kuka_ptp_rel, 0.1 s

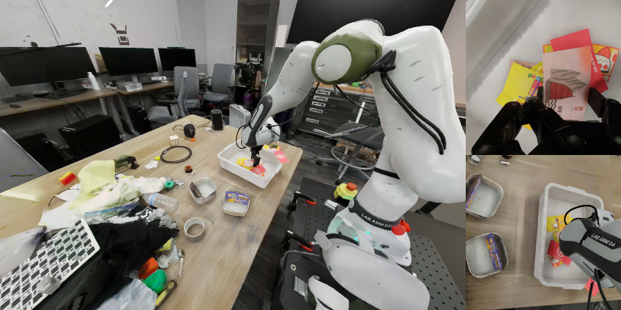R joints 4 35 -22 -127 28 162 -77, 506 -216 65, 4 -7 -100, -58 81 -8, 58. Camera 276 507 657, 37 -72 -59, -87 -48 3

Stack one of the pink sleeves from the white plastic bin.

PTP_REL {A1 3.32, A2 -1.76, A3 -5.12, A4 -1.07, A5 -0.44, A6 -2.63, A7 9.94}
GRIP(46.2)
